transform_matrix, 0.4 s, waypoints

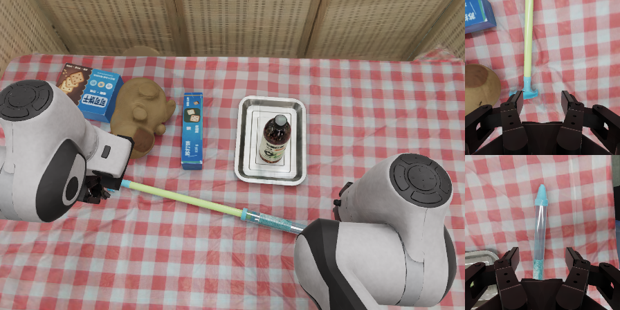R 386 -217 163, 1 0 -100, -99 10 -1, 60. L 429 263 163, -1 0 -100, -100 9 1, 50. Camera 239 -14 866, 37 3 -93, 11 -99 1
right matrix: -0.100 -0.995 0.012 0.386 -0.995 0.100 -0.003 -0.217 0.002 -0.012 -1.000 0.163; gripper: 0.060
left matrix: -0.088 -0.996 -0.007 0.429 -0.996 0.088 0.004 0.263 -0.004 0.008 -1.000 0.163; gripper: 0.050

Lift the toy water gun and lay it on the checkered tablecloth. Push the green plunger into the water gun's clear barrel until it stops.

right matrix: -0.146 -0.989 0.001 0.397 -0.989 0.146 -0.002 -0.201 0.002 -0.002 -1.000 0.054
left matrix: -0.143 -0.990 0.001 0.465 -0.990 0.143 0.000 0.262 0.000 -0.001 -1.000 0.055
